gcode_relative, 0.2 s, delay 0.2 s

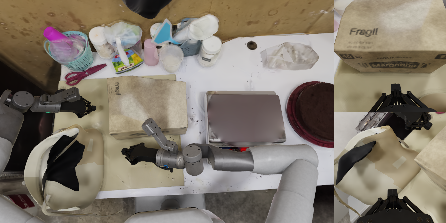R 281 156 214, 22 91 -35, 71 -40 -58, 0. L 483 296 134, 10 -74 -66, -99 -14 1, 0. Camera 174 8 975, 31 -2 -95, -7 -100 0

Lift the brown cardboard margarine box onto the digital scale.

T1 G91 G1 X37.1 Y-24.1 Z-2.4 A-1.2 B-7.2 C-0.7 S0.0
